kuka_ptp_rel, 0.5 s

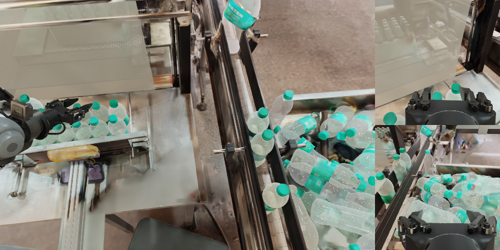R joints 24 -37 -37 91 55 -31 -80, 300 -566 407, 69 41 -60, 51 -86 -1, 89. L joints 45 40 5 -128 -118 3 -9, 462 404 312, 82 -4 -57, -5 -100 -1, 53. Camera 134 -59 984, 46 15 -87, 31 -95 0

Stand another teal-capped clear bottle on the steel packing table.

L: PTP_REL {A1 15.04, A2 -1.77, A3 -26.05, A4 -3.97, A5 -6.23, A6 2.86, A7 -7.97}
L: GRIP(54.0)
